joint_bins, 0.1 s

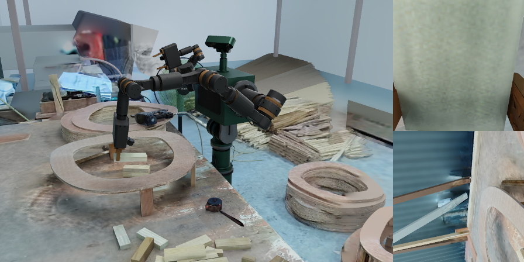R joints 159 10 111 144 109 -88 -33, 175 -491 466, 96 4 -26, -26 1 -97, 72. L joints -38 83 90 -38 -1 -81 19, 673 344 275, 15 -7 -99, 23 97 -3, 40. Base. Head 30 45. Camera 995 1622 841, -43 -83 -34, -89 46 0

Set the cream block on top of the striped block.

128 128 128 128 128 128 128 255 128 135 128 140 127 113 131 0 128 128 128 128 128
